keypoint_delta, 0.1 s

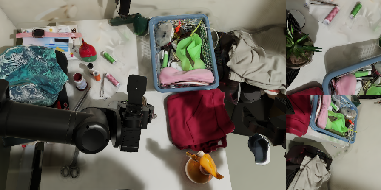R 352 697 216, -22 60 77, 96 1 27, 94. L 3 796 230, 6 86 50, 99 1 -14, 63. Camera 855, 3 95 32, 100 -3 0

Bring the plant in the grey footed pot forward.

L508511487479500505507502491
